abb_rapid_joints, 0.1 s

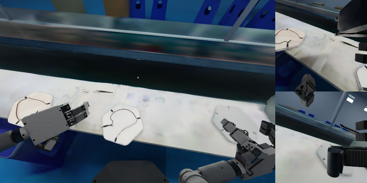R joints -111 104 -141 105 51 117 129, 361 -440 197, 95 -3 -32, 13 95 29, 124, tips -61 -28 152, -103 -170 146, -79 -190 142, -6 -90 64. L joints -76 -84 -113 120 -79 -76 -69, 422 275 134, 31 42 -85, 84 -55 3, 124, tips -62 49 146, -91 186 128, -71 216 121, -11 105 32. Camera 244 -41 623, 56 -1 -83, -1 -100 1
T_ROB_R: MoveAbsJ [-110.5,104.3,-140.8,105.4,51.4,116.6,129.2], vmax, fine, tool0;
T_ROB_R: g_MoveTo 124.0;
T_ROB_R: Set_thumb [-60.5,-28.4,151.9];
T_ROB_R: Set_index [-102.9,-169.5,146.1];
T_ROB_R: Set_middle [-78.5,-190.0,142.1];
T_ROB_R: Set_ring [-5.6,-89.9,63.8];
T_ROB_L: MoveAbsJ [-76.0,-83.8,-113.1,119.6,-78.6,-76.4,-69.1], vmax, fine, tool0;
T_ROB_L: g_MoveTo 123.8;
T_ROB_L: Set_thumb [-61.6,48.7,146.3];
T_ROB_L: Set_index [-91.0,185.8,127.8];
T_ROB_L: Set_middle [-71.5,215.6,121.1];
T_ROB_L: Set_ring [-10.9,104.6,32.4];

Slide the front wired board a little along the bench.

T_ROB_R: MoveAbsJ [-110.5,104.5,-140.8,104.8,51.4,116.8,129.4], vmax, fine, tool0;
T_ROB_L: MoveAbsJ [-77.3,-98.0,-106.1,119.5,-57.0,-67.4,-80.6], vmax, fine, tool0;
T_ROB_L: g_MoveTo 123.5;
T_ROB_L: Set_thumb [-61.4,49.1,146.2];
T_ROB_L: Set_index [-91.3,186.4,127.6];
T_ROB_L: Set_middle [-71.8,216.0,120.9];
T_ROB_L: Set_ring [-11.0,104.6,32.2];
